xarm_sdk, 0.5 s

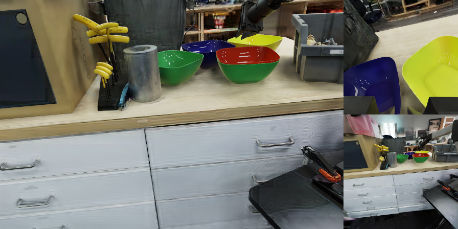R 587 -34 120, 87 -8 -48, -24 -93 -29, 22. Camera -184 577 316, 82 -32 -48, -40 -91 -7
arm.set_servo_cartesian([586.7, -33.9, 119.5, -149.4, -55.7, -40.8])
arm.set_gripper_position(251)

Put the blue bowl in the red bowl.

arm.set_servo_cartesian([602.4, -30.6, 91.8, -149.7, -55.3, -40.6])
arm.set_gripper_position(252)
